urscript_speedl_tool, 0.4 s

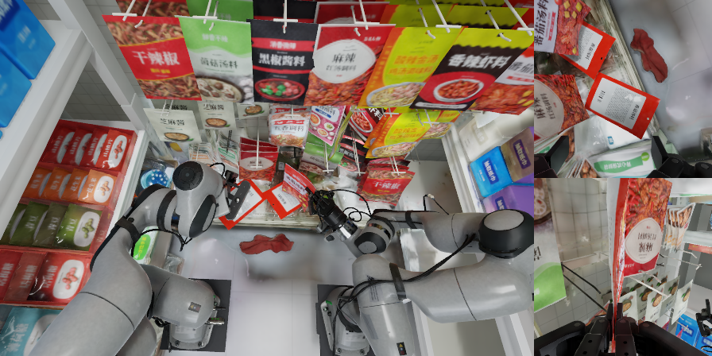R 172 953 433, -67 -25 70, -72 1 -69, 5. L -123 867 369, 14 95 26, -44 30 -85, 90. Camera 1277, 1 89 45, 100 -1 0

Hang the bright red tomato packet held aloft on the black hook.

speedl(in_tool([0.002, -0.015, 0.016, 0.02, 0.02, 0.02]), a=5) # right
rq_move(254) # right
speedl(in_tool([0.000, -0.001, -0.001, 0.00, 0.00, -0.01]), a=5) # left
rq_move(0) # left
